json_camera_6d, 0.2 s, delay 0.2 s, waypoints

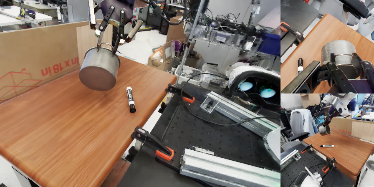R -80 -116 395, -24 96 -16, -92 -27 -27, 36. Camera 315, 15 -82 -56
{"arm": {"position": [-0.080, -0.116, 0.395], "rotation": [0.300, -0.088, -0.950, -0.924, -0.274, -0.267], "gripper": 0.036}}

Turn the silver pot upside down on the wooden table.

{"arm": {"position": [-0.128, -0.079, 0.353], "rotation": [0.193, -0.479, -0.856, -0.946, -0.323, -0.032], "gripper": 0.000}}
